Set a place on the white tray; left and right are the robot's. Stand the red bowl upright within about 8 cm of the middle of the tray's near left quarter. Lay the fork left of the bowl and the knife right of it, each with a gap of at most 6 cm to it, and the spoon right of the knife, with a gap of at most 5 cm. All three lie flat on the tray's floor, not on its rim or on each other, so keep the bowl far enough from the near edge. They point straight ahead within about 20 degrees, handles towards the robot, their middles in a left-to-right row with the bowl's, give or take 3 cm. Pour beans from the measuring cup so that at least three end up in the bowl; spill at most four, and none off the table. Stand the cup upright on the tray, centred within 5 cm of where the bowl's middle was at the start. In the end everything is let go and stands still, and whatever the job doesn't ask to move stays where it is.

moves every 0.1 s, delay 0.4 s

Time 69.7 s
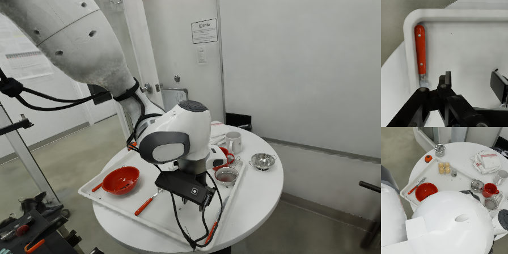C526 R486623355487599507413486547051e427471314

R515514501
R508510504
R505508503
R505507502
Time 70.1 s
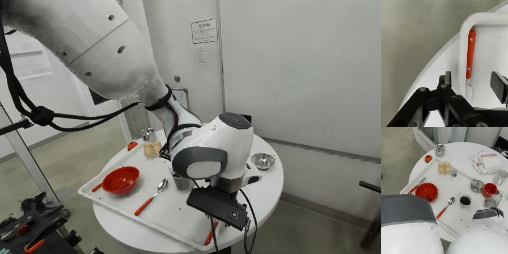C526 R502628345484598510413482546051e436479309

R504507502
R504507501
R504506500
R502504499
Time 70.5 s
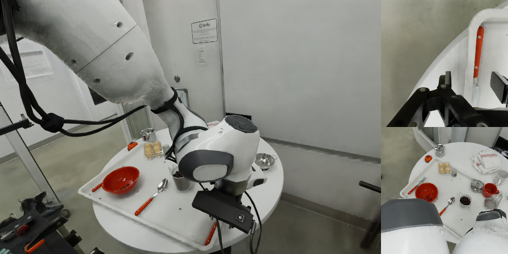C526 R504630345484598510413481546051e438482309

R501502499
hold
R500498499
R499498500
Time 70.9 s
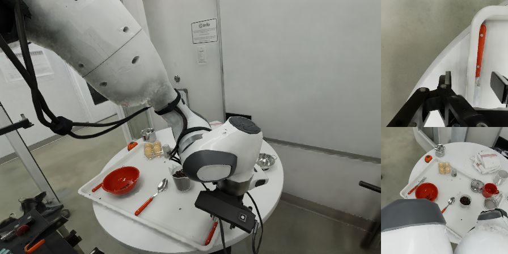C526 R505631346482598509413480546051e439483310

R499498500
R499498500
R499498500
R499498500
R499498500
R499498500
R500504500
R501511500
R502520500
R502529500
R504531500
R506530500
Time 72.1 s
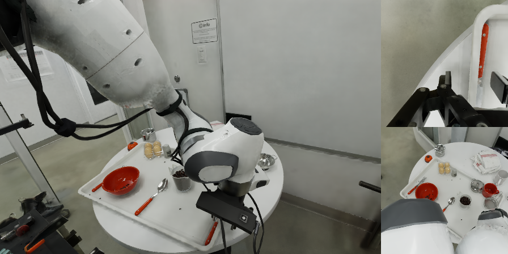C526 R505632346482598509414480546051e439485310

R508525501
R508520501
R508517501
R507515501501499497500
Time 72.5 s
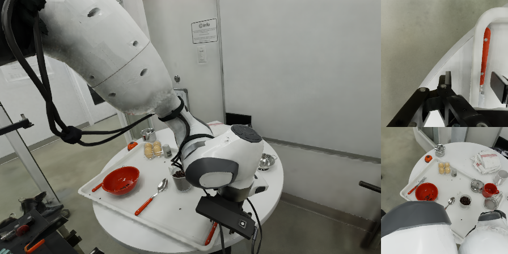C526 R504637345480598509414479547051e441487311

R507512501501499497500
R507510501501499497500
R507508501501499497500
R507508501501499497500
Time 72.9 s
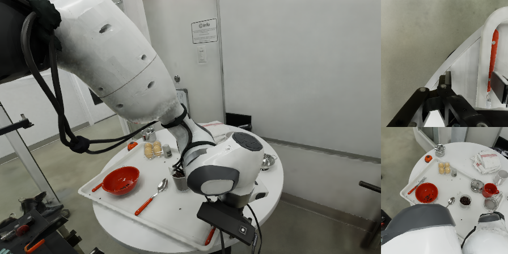C526 R504641345480598509414478547051e443490311

R505507501
R503506500
R501503500
hold
